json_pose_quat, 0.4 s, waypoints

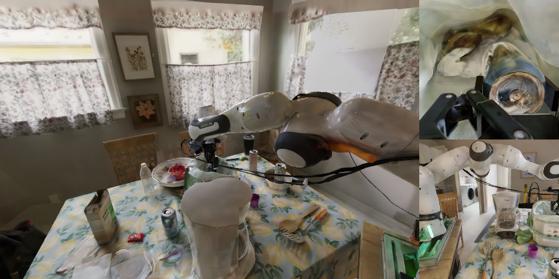R 777 -120 177, -1 -4 -100, 90 -44 1, 66. Camera 228 477 663, 63 -69 -36, -75 -66 -7
{"arm": {"position": [0.777, -0.120, 0.177], "rotation": [0.016, 0.848, 0.530, -0.013], "gripper": 0.066}}

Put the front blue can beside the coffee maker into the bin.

{"arm": {"position": [0.776, -0.121, 0.177], "gripper": 0.076}}
